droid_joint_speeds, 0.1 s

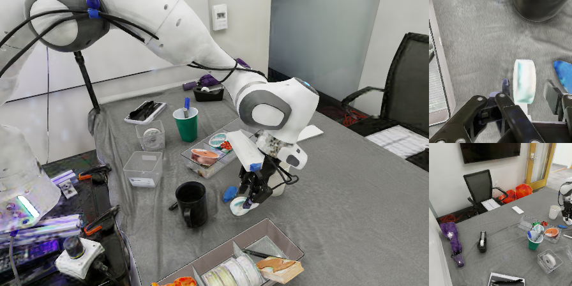R joints -26 49 1 -86 -6 110 -12, 525 -268 53, -42 9 -90, 19 98 1, 46. Camera 244 -727 617, 34 75 -57, 89 -45 -6

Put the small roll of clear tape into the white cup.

[0.00, -0.01, 0.00, 0.00, 0.01, -0.02, 0.00, 0.52]
